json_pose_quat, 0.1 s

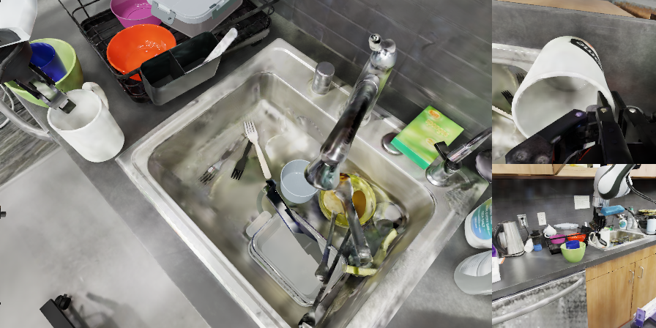R 467 97 129, 17 -2 -98, -1 100 -2, 8. Camera 417 -356 560, 34 30 -89, 65 -76 0
{"arm": {"position": [0.467, 0.097, 0.129], "rotation": [0.088, -0.008, 0.996, -0.010], "gripper": 0.008}}

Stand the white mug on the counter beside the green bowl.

{"arm": {"position": [0.469, 0.124, 0.125], "rotation": [0.086, -0.007, 0.996, -0.010], "gripper": 0.000}}
